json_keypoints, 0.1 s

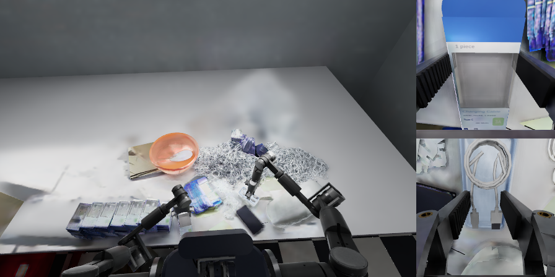R 523 -273 55, 0 0 -100, 73 -69 0, 39. L 434 146 9, 0 0 -100, 18 -98 0, 69. Camera -88 20 1280, 67 -3 -74, -6 -100 -1
{"right": {"points": [523.1, -273.0, 175.5, 501.8, -252.6, 55.5, 544.6, -293.2, 55.5]}, "left": {"points": [433.3, 145.9, 129.0, 441.8, 101.8, 9.2, 425.6, 189.2, 8.8]}}

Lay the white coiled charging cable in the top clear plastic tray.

{"right": {"points": [523.6, -271.9, 174.4, 504.5, -253.5, 54.3, 543.3, -290.2, 54.4]}, "left": {"points": [433.3, 146.0, 128.9, 441.3, 104.7, 9.1, 426.2, 186.2, 8.8]}}
